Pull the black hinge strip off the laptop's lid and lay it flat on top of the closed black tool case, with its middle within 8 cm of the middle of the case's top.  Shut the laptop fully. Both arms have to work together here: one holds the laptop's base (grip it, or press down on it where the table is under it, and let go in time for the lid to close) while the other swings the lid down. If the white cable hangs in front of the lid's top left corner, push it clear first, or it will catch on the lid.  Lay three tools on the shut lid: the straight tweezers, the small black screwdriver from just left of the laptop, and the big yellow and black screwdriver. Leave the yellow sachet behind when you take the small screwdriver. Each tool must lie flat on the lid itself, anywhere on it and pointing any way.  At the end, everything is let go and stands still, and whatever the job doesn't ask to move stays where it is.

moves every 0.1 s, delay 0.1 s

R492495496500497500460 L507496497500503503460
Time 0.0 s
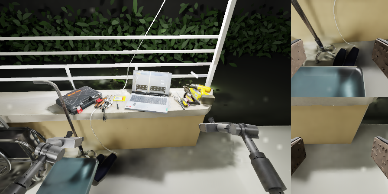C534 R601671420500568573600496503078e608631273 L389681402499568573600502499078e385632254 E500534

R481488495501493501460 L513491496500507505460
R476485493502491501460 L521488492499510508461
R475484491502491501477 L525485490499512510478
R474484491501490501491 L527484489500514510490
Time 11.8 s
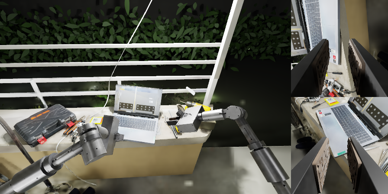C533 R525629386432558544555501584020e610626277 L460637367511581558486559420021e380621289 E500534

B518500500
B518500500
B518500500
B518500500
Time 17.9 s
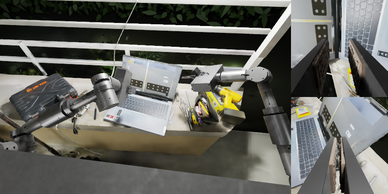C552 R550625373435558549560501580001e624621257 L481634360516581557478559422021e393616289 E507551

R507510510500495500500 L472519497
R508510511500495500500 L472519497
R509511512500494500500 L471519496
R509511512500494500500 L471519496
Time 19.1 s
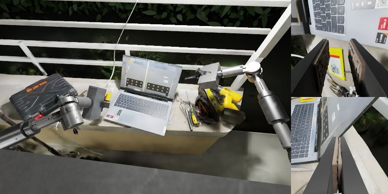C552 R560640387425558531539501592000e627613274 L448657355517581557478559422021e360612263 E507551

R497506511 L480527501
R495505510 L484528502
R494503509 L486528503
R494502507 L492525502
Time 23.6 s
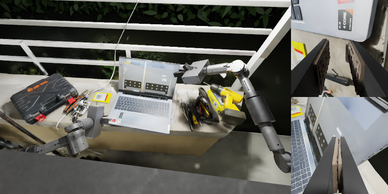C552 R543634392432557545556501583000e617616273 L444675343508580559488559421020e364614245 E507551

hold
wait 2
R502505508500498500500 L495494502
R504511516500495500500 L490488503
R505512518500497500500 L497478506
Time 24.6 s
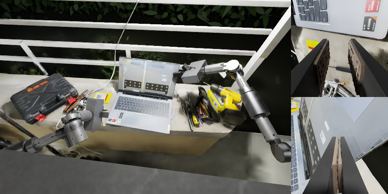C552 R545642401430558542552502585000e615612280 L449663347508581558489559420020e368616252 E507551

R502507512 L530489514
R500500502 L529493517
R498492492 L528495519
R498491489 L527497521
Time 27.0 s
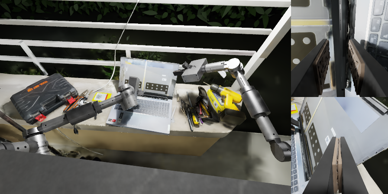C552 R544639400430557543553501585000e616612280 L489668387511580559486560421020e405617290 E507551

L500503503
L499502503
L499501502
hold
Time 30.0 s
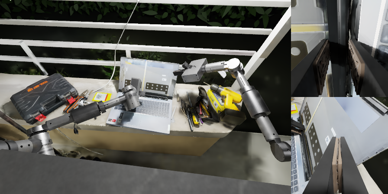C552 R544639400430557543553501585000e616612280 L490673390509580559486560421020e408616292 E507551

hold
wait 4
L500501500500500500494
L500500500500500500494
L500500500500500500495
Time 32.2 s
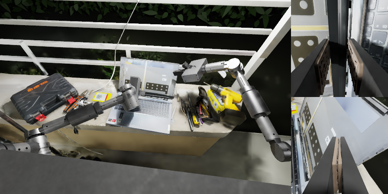C552 R544639400430557543553501585000e616612280 L491665383510580559487560421019e407617289 E507551

hold
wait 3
R511500498501501501500 L496490494
R521500496502502502500 L492482487
R529501495502503502500 L482482488499500501500
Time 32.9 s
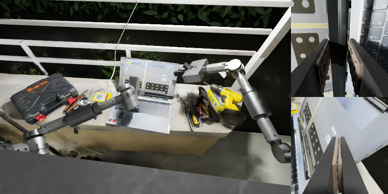C552 R547639400430556544553501585000e617613278 L489662381510580559487560421019e405618288 E507551

R532500495502504503500 L473485492497500501500
R525505508503505504500 L468487494497500500500
R517509520503505504500 L467489495497500500500
R505511524502504504500 L467490495497500501500
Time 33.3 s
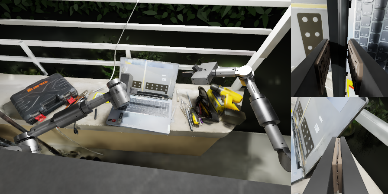C552 R560642402431551551559500581000e619614274 L477655377509582556486557419019e397618286 E507551

R496510524502503503500 L467489495497500501500
R489510519 L467489495497500501500
R484509515 L467489495497499501500
R483510514 L467488495497499500500
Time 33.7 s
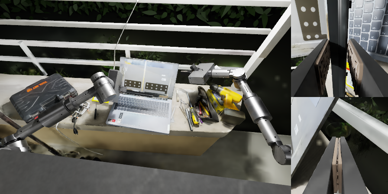C552 R557646410431548553561500579000e616613278 L465650375508584553485554417019e390618284 E507551

R483510514 L468488495497500500500
R484509513 L467489495497500501500
R484508512 L468488495497500501500
R491504507 L467489496497500501500
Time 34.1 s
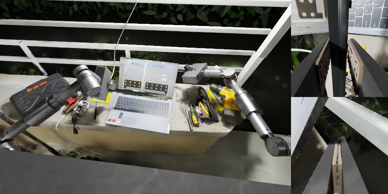C552 R550650415431548553561500579000e611610283 L452645373508587549485550415019e381617282 E507551

R497501502 L467490497497500500500
L466491497497500500500
L466491497497500501500
L466492498497500501500
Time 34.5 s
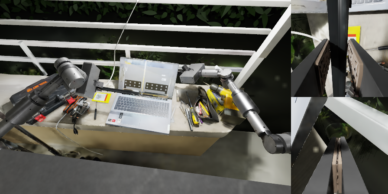C552 R548651416430548553561500579000e609609285 L438641371507589545484546413019e373615280 E507551

L466493499497500501500
L465495500496500501500
L465495501495500501500
L465496501494500501500
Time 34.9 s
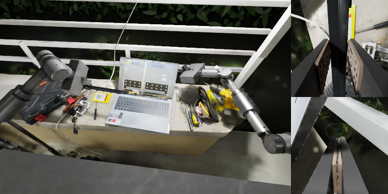C552 R548651416430548553561500579000e609609285 L424638370506591540483541410019e366611279 E507551

L465496502493500501500
L465497503493500501500
L466498504493500501500
L466499504492500502500
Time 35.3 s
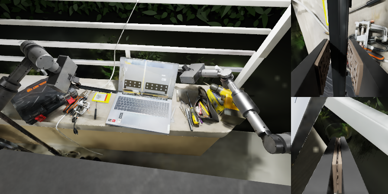C552 R548651416430548553561500579000e609609285 L409638370505595530482531407019e360607281 E507551

L466500505493500502500
L466500506493500501500
L466501506493500501500
L466501507493500502500
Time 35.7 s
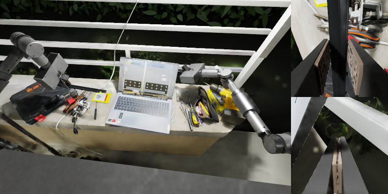C552 R548651416430548553561500579000e609609285 L394638372503598520481520404019e355603284 E507551

L466502506493500502500
L466502507493500501500
L466502507493500501500
L466501507493500502500
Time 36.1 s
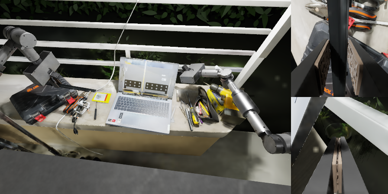C552 R548651416430548553561500579000e609609285 L380639374501600509481509402019e351597288 E507551

L467501507493500502500
L467502507493500501500
L466502506493500501500
L466501506493500501500
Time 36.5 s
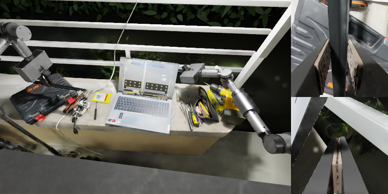C552 R548651416430548553561500579000e609609285 L365641376499600498480498402019e348591293 E507551

L467501507493500502500
L467501507493500502500
L467501507493500501500
L467504507492500501500
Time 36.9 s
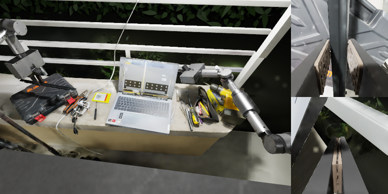C552 R548651416430548553561500579000e609609285 L349642378497599486480485403019e348584301 E507551

L469507507491500502500
L478515506494500502500
L487520505
L492517502
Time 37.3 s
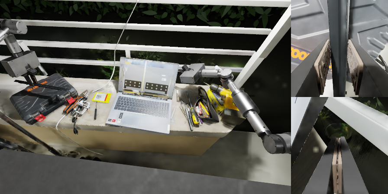C552 R548651416430548553561500579000e609609285 L340646381495597477480477405019e350579308 E507551

L496514501
L499514501
L501513500
L500510500
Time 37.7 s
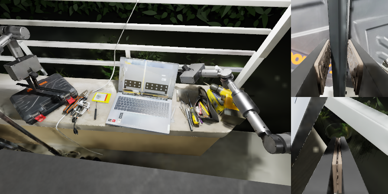C552 R548651416430548553561500579000e609609285 L338653381495597477480477405019e351580308 E507551

L500508500
L500507500
L500506500
L500505500
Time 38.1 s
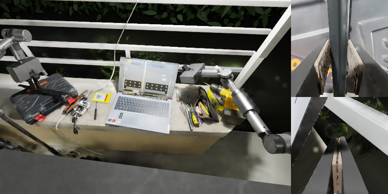C552 R548651416430548553561500579000e609609285 L338656381495597477480477405019e352581308 E507551

L500505500
L500505500
L501504500
L500502500
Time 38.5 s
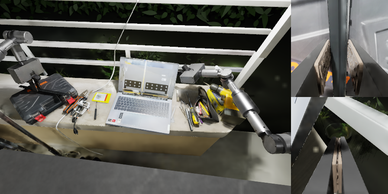C552 R548651416430548553561500579000e609609285 L338658381495597477480477405019e353581308 E507551

hold
hold
hold
L500500500500500500514
L500500500500500500508
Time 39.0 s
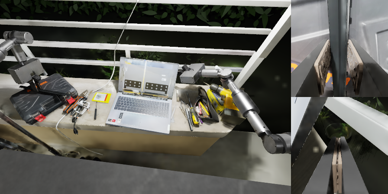C552 R548651416430548553561500579000e609609285 L338658381495597477480477405023e353581308 E507551

hold
hold
hold
hold
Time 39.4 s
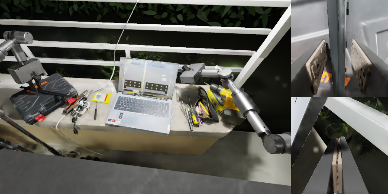C552 R548651416430548553561500579000e609609285 L338658381495597477480477405027e353581308 E507551

hold
L500488500
L500476500
L503467498
L507462497
L516473494502497496473
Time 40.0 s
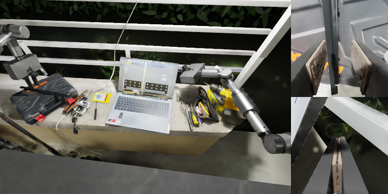C552 R548651416430548553561500579000e609609285 L339648380494597477479476405027e351580307 E507551

L524486491503495492473
L528495488502494491490
L531498488502494491500
L532500487503494491500
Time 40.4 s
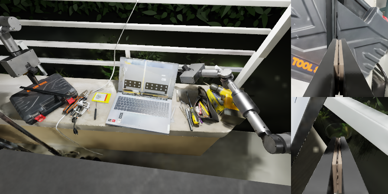C552 R548651416430548553561500579000e609609285 L349641377506598481485482403000e348583303 E507551

L532500487503495491500
L532500487502495492500
L532500487502494492500
L532500487502494491500
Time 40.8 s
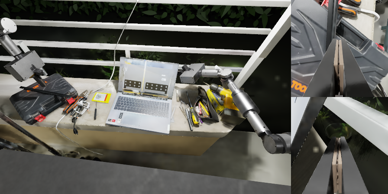C552 R548651416430548553561500579000e609609285 L365641372521597487492489401000e349591295 E507551

L532500487502495491500
L532500487502495491500
L533500487503494491500
L533501488503494492500
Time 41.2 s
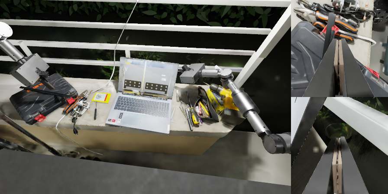C552 R548651416430548553561500579000e609609285 L379640367535594493499493400000e352599287 E507551

L532503488502494492500
L532503488502494491500
L532504488502495491500
L533506488502495491500
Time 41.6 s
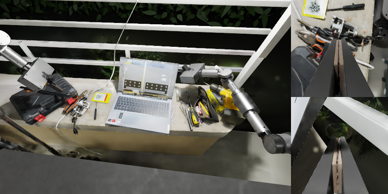C552 R548651416430548553561500579000e609609285 L390641364545589500507496400000e356606280 E507551

L533507488503494492500
L532508489503494492500
L532509489502495492500
L532510490502495491500
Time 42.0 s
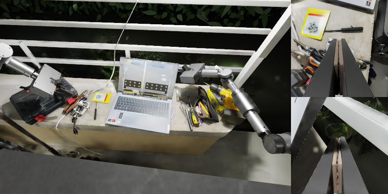C552 R548651416430548553561500579000e609609285 L405643360555583507514499401000e363614269 E507551

L531510490502494491500
L531511490502494492500
L531512490502494492500
L531513490502494492500
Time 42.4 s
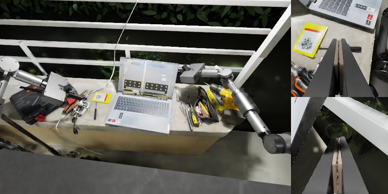C552 R548651416430548553561500579000e609609285 L419648356565574517524501403000e373620257 E507551

L531513490502495492500
L531513490502495492500
L531512490502494492500
L531512490502494492500
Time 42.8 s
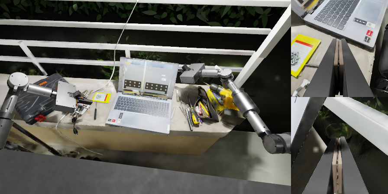C552 R548651416430548553561500579000e609609285 L430652353571567524531501405000e383623247 E507551

L531512490502495492500
L531512490502495492500
L529512491502495492500
L518508494501496495500
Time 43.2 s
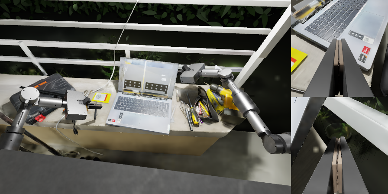C552 R548651416430548553561500579000e609609285 L443657350575557532539501408000e394624236 E507551

L514508495500497496500
L514509496501497495500e503497487
L514509495501497496500e500496487
L510507496501498497500
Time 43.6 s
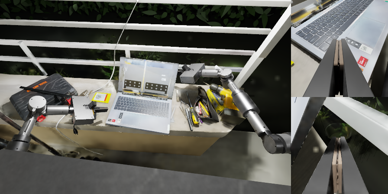C552 R548651416430548553561500579000e609609285 L450660348577552537543500410000e399624230 E507551

L505507498
L503508499
L501507499e488498500
L501506500e485498500
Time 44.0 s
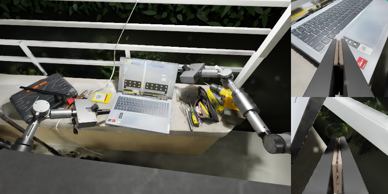C552 R548651416430548553561500579000e609609285 L452664348578550538544501410000e399623228 E507551

L499506500
L500505499
L501504500
L501504500
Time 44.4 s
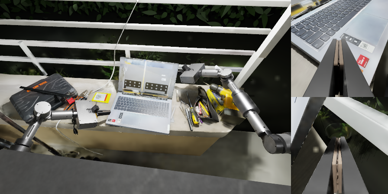C552 R548651416430548553561500579000e609609285 L452666347578550538544500410000e396623227 E507551

L501503500e490499501
Le490498500
hold
hold
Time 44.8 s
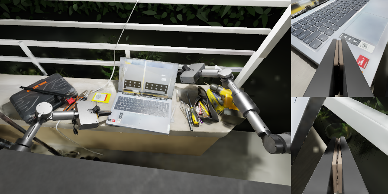C552 R548651416430548553561500579000e609609285 L453667347578550538543501410000e394622227 E507551

hold
hold
hold
L498506500
L496511500499500500500
